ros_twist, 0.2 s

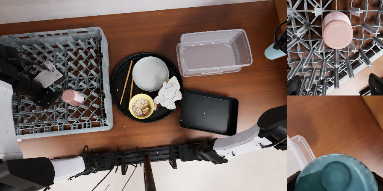R 396 -590 214, 50 -29 -82, -49 -87 0, 74. L 292 340 194, -1 0 -100, -70 -71 1, 77. Camera 143 3 778, 18 -2 -98, -11 -99 0

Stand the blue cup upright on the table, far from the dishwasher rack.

right_twist: {linear: {x: -0.046, y: -0.129, z: -0.159}, angular: {x: 0.18, y: 0.16, z: -0.53}}
right_gripper: {position: 0.050}
left_twist: {linear: {x: 0.000, y: 0.000, z: 0.000}, angular: {x: 0.00, y: 0.00, z: 0.00}}
left_gripper: {position: 0.077}
